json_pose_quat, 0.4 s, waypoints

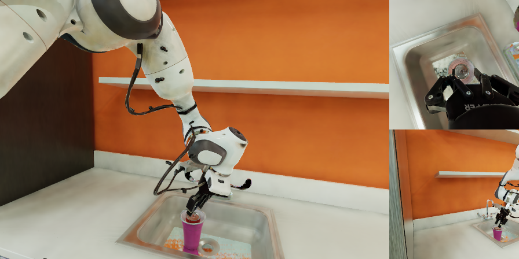R 563 -202 144, 17 40 -90, 93 -37 1, 61. Camera -83 -360 548, 95 26 -15, 27 -96 5
{"arm": {"position": [0.563, -0.202, 0.144], "rotation": [0.120, -0.806, -0.549, -0.186], "gripper": 0.061}}

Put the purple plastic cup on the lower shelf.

{"arm": {"position": [0.536, -0.248, 0.147], "rotation": [0.254, -0.741, -0.501, -0.370]}}
